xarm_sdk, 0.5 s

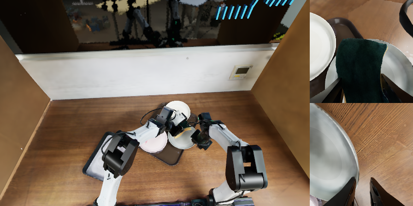R 300 -229 63, 11 11 -99, -75 -65 -15, 19. L 395 -149 100, 26 -71 -66, -90 -43 10, 46. Camera -69 26 889, 65 -3 -76, -6 -100 -1
right.set_servo_cartesian([299.7, -229.3, 63.2, -171.3, 0.5, -49.1])
right.set_gripper_position(175)
left.set_servo_cartesian([395.4, -148.8, 99.7, 171.3, -48.2, -58.0])
left.set_gripper_position(419)

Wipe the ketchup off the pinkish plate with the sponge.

right.set_servo_cartesian([305.7, -199.0, 108.9, -167.9, -1.2, -47.6])
right.set_gripper_position(181)
left.set_servo_cartesian([399.7, -71.8, 98.9, 173.7, -46.4, -50.9])
left.set_gripper_position(39)
